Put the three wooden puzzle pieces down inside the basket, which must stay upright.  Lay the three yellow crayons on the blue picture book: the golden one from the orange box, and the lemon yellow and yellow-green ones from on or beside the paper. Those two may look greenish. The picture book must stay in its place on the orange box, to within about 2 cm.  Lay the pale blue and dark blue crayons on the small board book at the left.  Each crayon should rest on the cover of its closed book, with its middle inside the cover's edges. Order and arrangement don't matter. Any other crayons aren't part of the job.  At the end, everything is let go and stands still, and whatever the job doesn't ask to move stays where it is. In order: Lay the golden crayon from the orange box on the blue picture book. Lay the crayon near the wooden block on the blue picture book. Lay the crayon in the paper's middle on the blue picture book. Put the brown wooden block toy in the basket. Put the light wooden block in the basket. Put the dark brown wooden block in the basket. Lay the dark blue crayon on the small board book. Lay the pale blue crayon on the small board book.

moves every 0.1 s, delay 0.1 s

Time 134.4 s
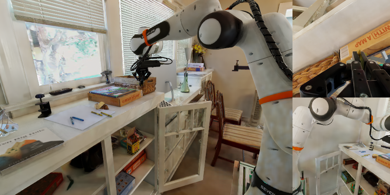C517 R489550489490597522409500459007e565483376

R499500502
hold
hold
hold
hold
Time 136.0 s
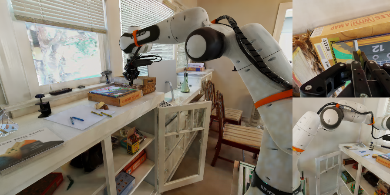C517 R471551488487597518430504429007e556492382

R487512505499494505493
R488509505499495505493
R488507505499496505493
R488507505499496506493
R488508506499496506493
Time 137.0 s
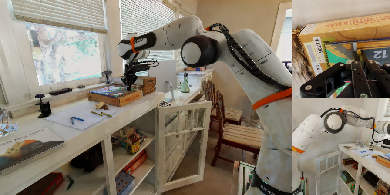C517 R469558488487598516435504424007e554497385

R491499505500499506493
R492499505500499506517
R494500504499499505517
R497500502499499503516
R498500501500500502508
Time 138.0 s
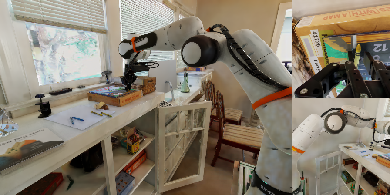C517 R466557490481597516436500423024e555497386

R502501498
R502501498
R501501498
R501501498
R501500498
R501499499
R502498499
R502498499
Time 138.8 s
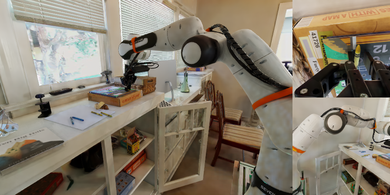C517 R466558490481597516436500423024e555497386

R502498499
R502498499
R502499500
R502499500
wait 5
R501487494500500499510
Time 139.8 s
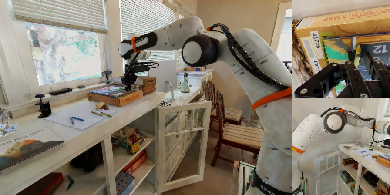C517 R466557490481597516436500423024e555496385

R502474489500499499510
R497465472499498499508
R493461456
R490470448499498498500
R489481446499498497500
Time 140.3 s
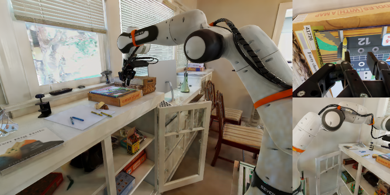C517 R462546481479596516437499422034e556492380

R491492450499498497500
R491499454499498497500
R490503457500498497500
R489504460
R486505460
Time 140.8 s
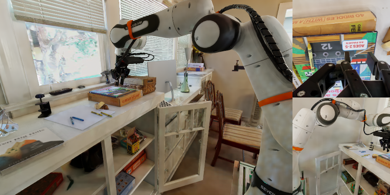C517 R456544462480597514439499421034e557485372

R483506460501498499500
R483506461
R482507461
R481508461502498500500
R481508462
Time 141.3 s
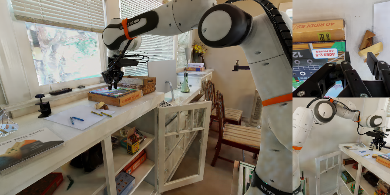C517 R448547447481597513440499420034e557482366

R480510462502498500500
R480511463
R481510467502498499500
R486507477
R488506482
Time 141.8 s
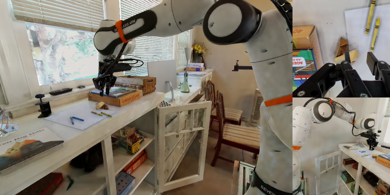C517 R441552432481597513442499418034e557481361

R489505487
R489505488
R489505489
R490504491
R491504493
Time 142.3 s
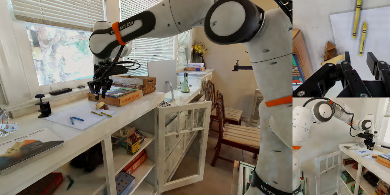C517 R438554426481597513442499418034e556481360

R491503495
R491503496502499500500
R491503496
R491503497
R492502499
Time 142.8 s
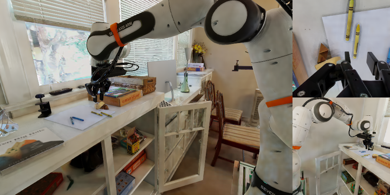C517 R437556423481597512443499418034e556481359

R493501502
R494500503
R494500504
R494500503
R495500503
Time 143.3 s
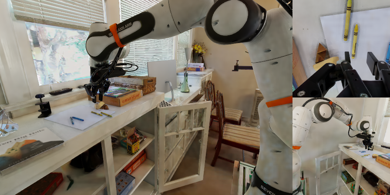C517 R436556422481597514443501418034e555481359

R496501504
R497500505
R497499504
R497499503
R497499501
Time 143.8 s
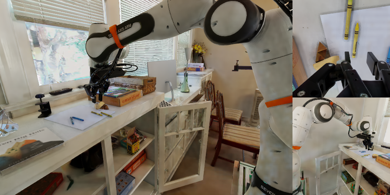C517 R435556423481597514443501418034e555482359

hold
hold
hold
R502500499
R502500499
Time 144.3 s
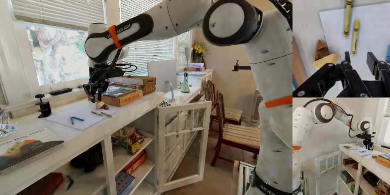C517 R434556423480597514443501418034e554483359

R502500499
R502500499
R503500499
R503500499
R497514500500500500488
R492524502500501500488
R489531502500501500490
R487533504
R486529504
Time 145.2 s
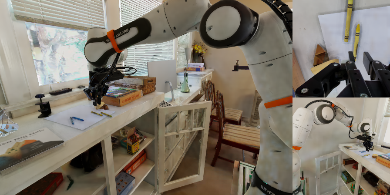C517 R434563424483598514443502418022e552484360

R487522504501502503500
R488516504500502503500
R489512503500501503500
R490509503500501504500
R490509503500501504500
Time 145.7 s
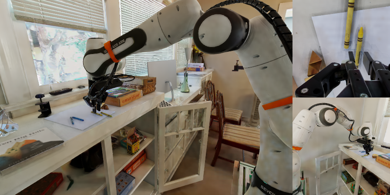C517 R432571424484598514443502418022e549487361

R490509503500501504500
R491510502500501503500
R491508502500501503500
R492506502500501504500
R492503501500501504500
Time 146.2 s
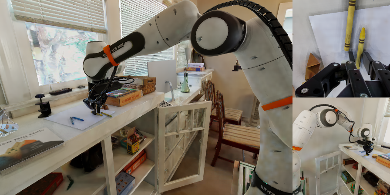C517 R432574425484598514443502418022e548488362

R493502501500501504500
R493502501500501503500
R493502501500501503500
R495502500499501503500
R497502499
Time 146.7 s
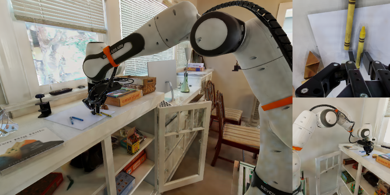C517 R430574426482597515442502418022e547489362

R499502499
hold
R501501499
R501501499
R501501499
R501501499
R501501499
R501501499
R501501499
R501501499
R501501499500500500478
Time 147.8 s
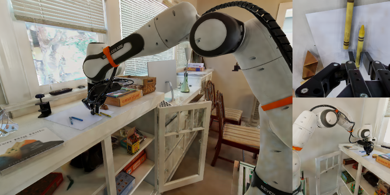C517 R429574426480597514442500419022e547489362

R501501499500500500478
R502501499500500499480
R502501498500500499490
R502501499500500499493
R502501499500500499493
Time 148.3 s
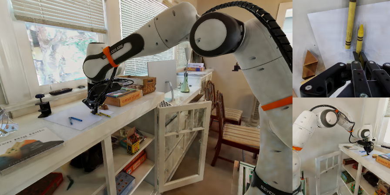C517 R429574426480597514442500419007e548488362

R502501499500500499493
R502501499
R502501499
R502501499
R502501499
R503494498
R505487497
R508472495
R511456493
R509458495
R507464497
R504476500
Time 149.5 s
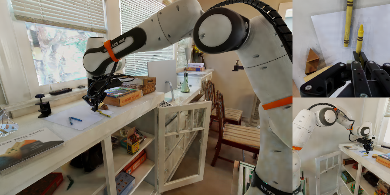C517 R431567423481597513442499419007e550487361

R502485501
R502489502
R501489502
R501489502
R501490502
R501492502
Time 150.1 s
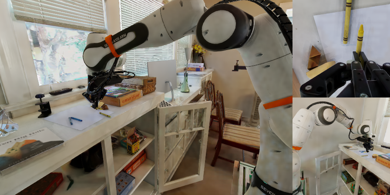C517 R432564423481597513442500418007e551485360

R500496503
R500499503
R499501502
R498502502
R498502501
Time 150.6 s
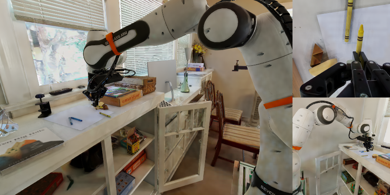C517 R432562423481597514442500419007e552485360

R498502501
R498502501
R498502501
R498502501
R498502501
R498501501
R498500501
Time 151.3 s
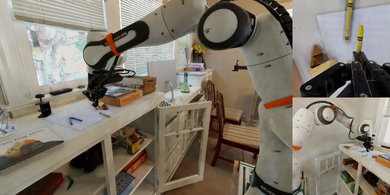C517 R432563423481597514442501419007e551485360

R498499501
R498499501
hold
hold
hold
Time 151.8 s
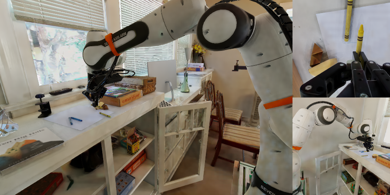C517 R432563424481597514442501419007e551485360

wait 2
R508487510
R515474521
R521468531
R524467536
R526469537499496500493
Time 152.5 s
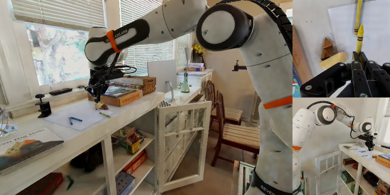C517 R435556432482597517439502421007e552485362

R519479524498496500493
R517483523497495501493
R516485524497495501493
R518484530497495501493
R514488523497496501493
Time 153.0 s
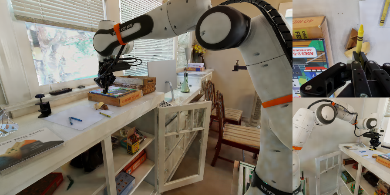C517 R443549444482597518440504420007e554485365

R513490526497496502493
R512492529497495502493
R513493536497495501493
R509495528497496501493
R508497531497496502493
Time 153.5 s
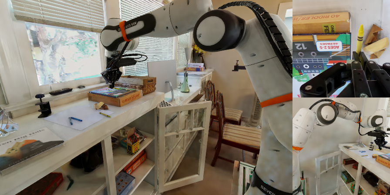C517 R450545457483597517440503420007e555486370

R507499533497495502493
R510500539497495502493
R507500531497496502493
R506505533498496502493
R504510534498495502493
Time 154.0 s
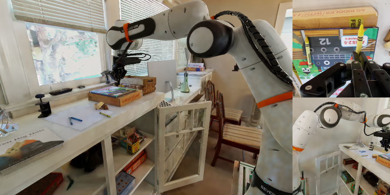C517 R454545469483597516440503420007e554491376

R504512536498495502493
R502511530498495502493
R499514525498496502493
R496516517498496503493
R495516513498496503493
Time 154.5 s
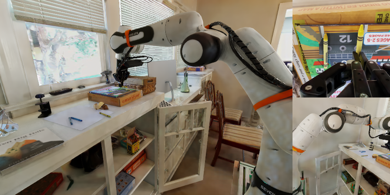C517 R457551479483597516441503419007e552497382

R495514511498496503493
R495511511498496503493
R495508510498496504493
R496507509498496504493
R496507509499496504493
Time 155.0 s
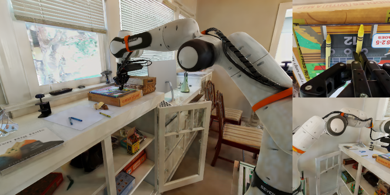C517 R456556482484597515442503419007e550500384

R496507508499496504493
R495506508499496504493
R495504507499497504493
R495502507499497505493
R495500506499497505493
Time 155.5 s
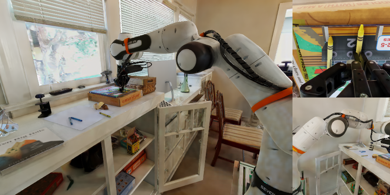C517 R456558483484598515442503419007e549502385

R496500506499497505493
R496500505499497504517
R496500505499497504517
R496500505499497504516
R496500504500498503508
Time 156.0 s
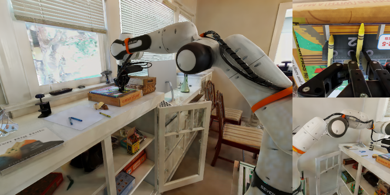C517 R456558484482597514443501418024e550502386

R497500501
R497499499
R498499497
R499499498
hold
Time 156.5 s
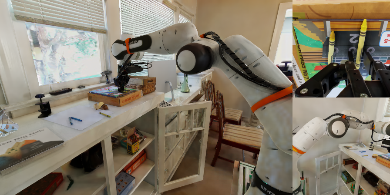C517 R455558484480597514444500417023e550503387

hold
hold
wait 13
R504486494500500500510
R507472488500501500510
R507467475500501499508
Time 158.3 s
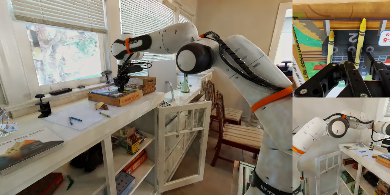C517 R455556484479597515444500417033e551501385

R508467461
R509473451498502497500
R509484443498503497500
R510493440498503497500
R511499440498504497500
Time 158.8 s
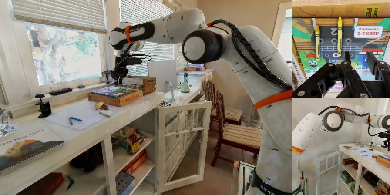C517 R453544471479597515444500417034e554492378

R509505442499504498500
R508508443500504499500
R508510444500503499500
R509509459
R509510459
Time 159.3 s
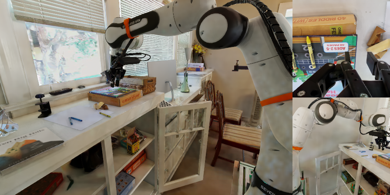C517 R452545452480597514442500419034e559483368

R507511459500503500500
R505513453501504500500
R505511462501503500500
R504512459
R503513458500503500500
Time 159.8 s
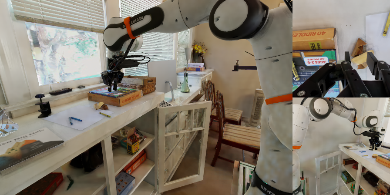C517 R451548439481597514440500420034e562478361

R502515456
R502512463
R503512467
R503511472
R504511475
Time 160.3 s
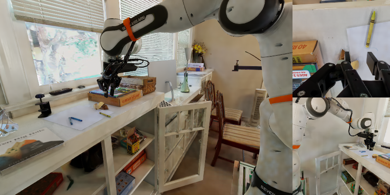C517 R449552427481597514439500421034e565476357

R503510478
R503508480
R503506483
R504505485
R504505486501502500500
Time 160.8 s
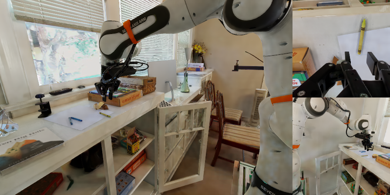C517 R449555422481597514439500421034e565475356

R503505486
R503505486
R503504488
R504503491
R504501493
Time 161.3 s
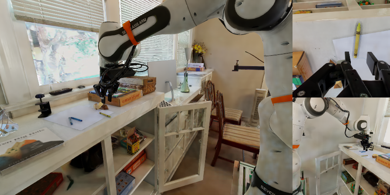C517 R448556419482597514439500421034e566474355

R504500494
R504500495
R503500496
R502500498
hold
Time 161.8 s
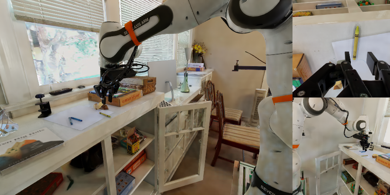C517 R450556418482597515438500422034e567474354

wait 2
R498500501
R498500501
R498500501
R498500501
R498500501
R498500501
R494514501500500500488
R490524501500500500488
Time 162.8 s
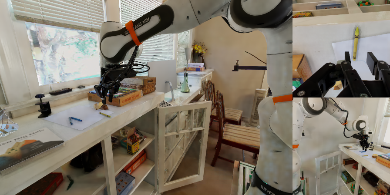C517 R450557418482597515438500422031e567474354

R488531501500500500490
R489533502
R491530502
R493524503
R495519502
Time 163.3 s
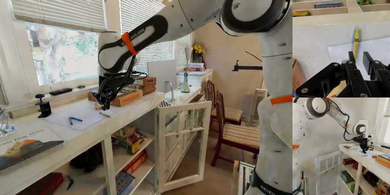C517 R446567418482597516438501421021e563476355

R496515502
R497513501
R497512501
R497512501
R497513501
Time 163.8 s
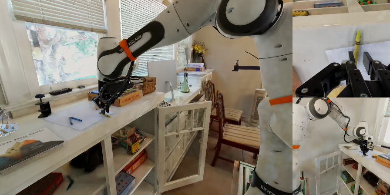C517 R445571419482597516438501421021e561477356

R498511501
R499508501
R499505501
R500504500
R500503500
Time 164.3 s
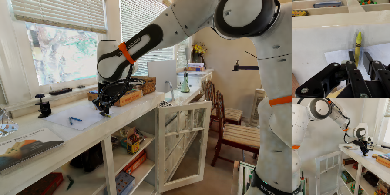C517 R445573419482597516438501421021e560478356

R500503500
R500503500
R500502501
hold
hold
hold
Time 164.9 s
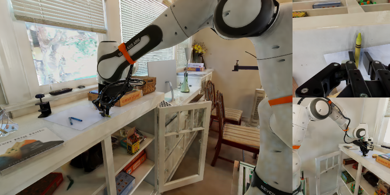C517 R445573419482597515437500422021e560478357

hold
hold
hold
R499499500500499500478
R499499500500499500478
R499499500500499500481
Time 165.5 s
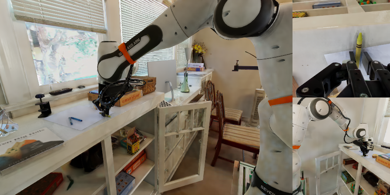C517 R445573419482597515437500422009e560478357

R499499500500499500490
R499499500500499500493
R500499500500499500493
R500499500500499500493
hold
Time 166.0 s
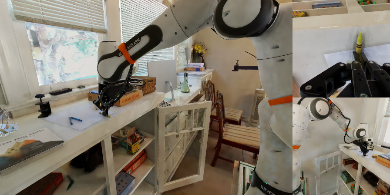C517 R445573419481597515438500422007e560478357

hold
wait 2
R501493499
R502486498
R505471495
R509458493
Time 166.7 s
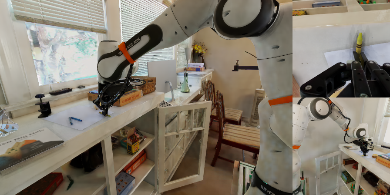C517 R444571419480597515438500421007e561477356

R511465492
R511476492
R510489493
R508499494500500497493
R507502494500500497493
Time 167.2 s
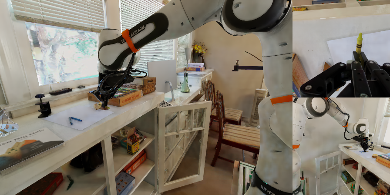C517 R446562419479597515438499421007e564475355

R506502495
R504501497
R504500499
R503499500
R503499501
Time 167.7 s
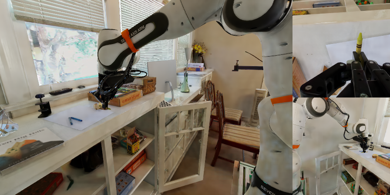C517 R446563417481597515439500421007e564475355

R502499500
R502499500
hold
hold
hold
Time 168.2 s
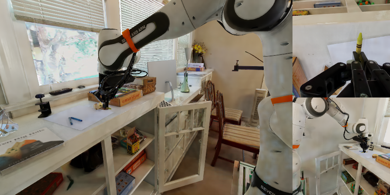C517 R447562417481597515439500421007e565475355

hold
hold
hold
hold
R502487513
R505474526500499500493
